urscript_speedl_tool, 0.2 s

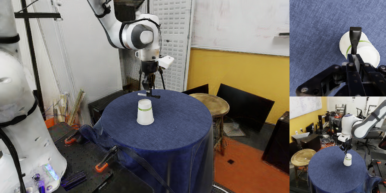R 10 334 696, -2 100 -3, -34 -4 -94, 9. Camera 475, -2 45 89, 100 3 0

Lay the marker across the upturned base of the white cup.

speedl(in_tool([-0.012, 0.073, 0.012, 0.02, 0.02, 0.35]), a=5)
rq_move(255)
